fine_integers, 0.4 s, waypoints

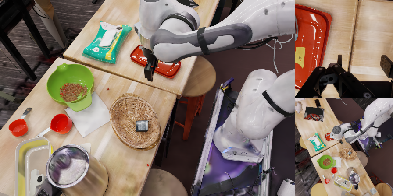R 384 -62 104, -1 1 -100, -4 100 1, 69. Camera 215 482 848, 17 -49 -86, -95 -33 -1
38365,-6155,10351,699,-31279,-219,6866

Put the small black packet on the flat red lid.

36575,11042,12130,3962,-31163,-18,6790
